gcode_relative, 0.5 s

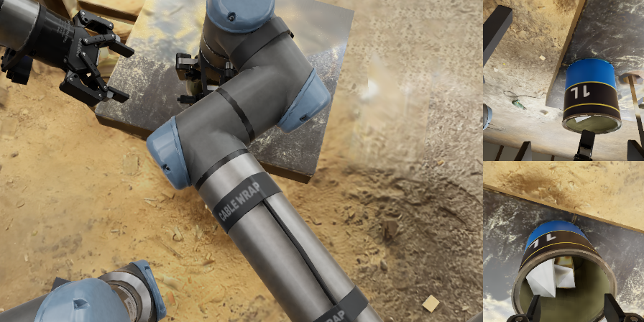R 495 143 808, 7 14 -99, -28 95 12, 62. L 441 274 857, 8 -74 -66, 94 27 -19, 88. Camera 167 28 1586, 25 4 -97, 28 -96 4

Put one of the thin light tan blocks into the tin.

T1 G91 G1 X13.1 Y-24.9 Z-2.4 A-0.1 B-0.2 C2.0 S62.0
